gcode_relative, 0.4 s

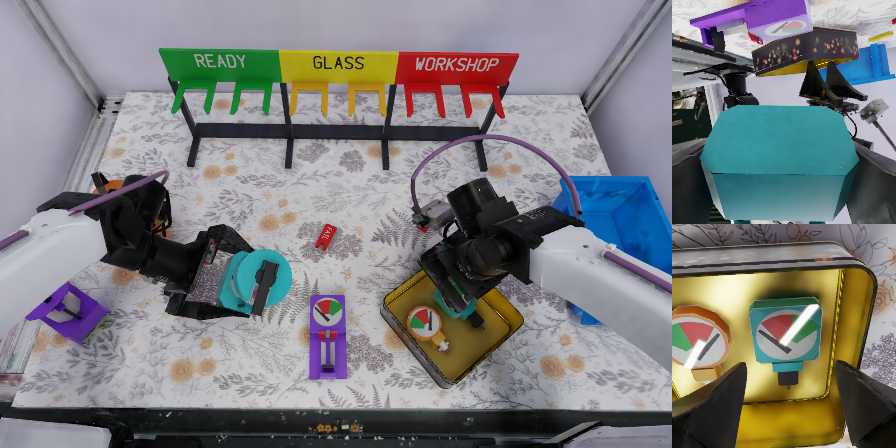R 267 -207 59, 25 10 -96, 59 -80 7, 66. L 238 137 136, -5 -73 -69, 96 -23 18, 82. Camera 14 7 708, 50 0 -87, 1 -100 1

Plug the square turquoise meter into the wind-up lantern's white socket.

T1 G91 G1 X2.9 Y0.9 Z-10.4
T2 G91 G1 X0.0 Y0.0 Z0.0 A0.0 B0.0 C0.0 S40.7
